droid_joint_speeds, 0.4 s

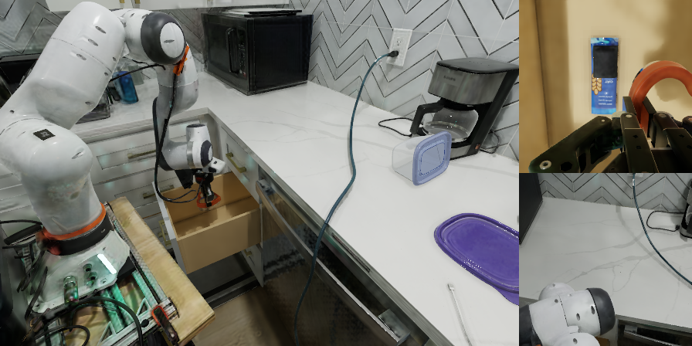R joints 15 47 3 -129 -32 171 63, 417 177 -317, -6 -6 -100, 24 97 -7, 11. Camera 29 -605 418, 54 62 -57, 74 -67 -2

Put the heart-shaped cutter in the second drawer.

[0.09, 0.39, -0.08, 0.29, 0.02, 0.12, 0.02, 1.00]
